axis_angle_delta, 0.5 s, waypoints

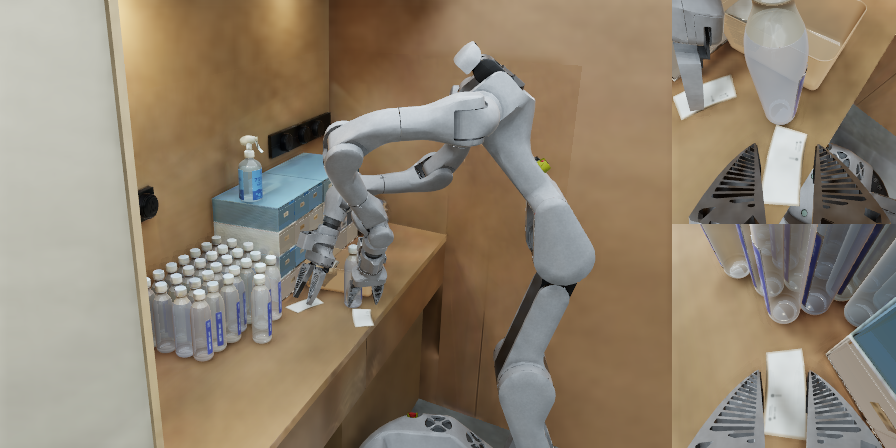R 491 -141 33, 31 35 -89, 74 -68 -1, 59. L 298 -95 53, 16 -44 -88, -94 -34 0, 75. Camera 124 1776 991, 13 -93 -34, -99 -14 0

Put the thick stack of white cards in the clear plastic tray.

right position: -0.1 -0.2 -1.5; rotation: 0.07 -0.99 0.11 0.4; gripper: 6.4
left position: 0.0 0.0 0.0; gripper: 7.6
